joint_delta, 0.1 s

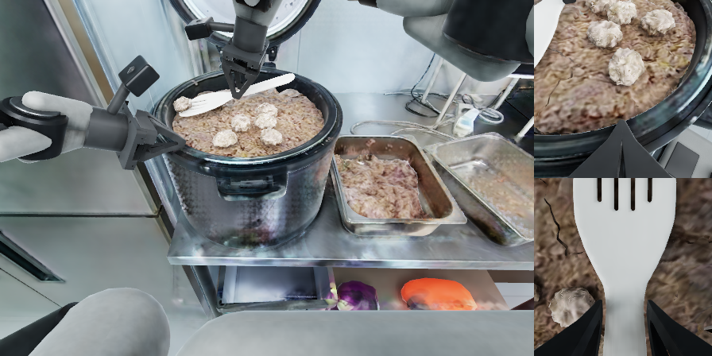R joints -90 -4 -63 -55 23 58 -67, 572 116 314, 6 25 -97, 98 -19 2, 35. L joints 40 78 82 -142 79 47 -47, 421 210 293, 46 -68 -57, -83 -56 -1, 0. Torso joints 646. Base. Camera 65 61 571, 70 0 -71, 0 -100 0

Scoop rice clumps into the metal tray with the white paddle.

R525529513447537496553488 L502502498500501508503500 B500500500
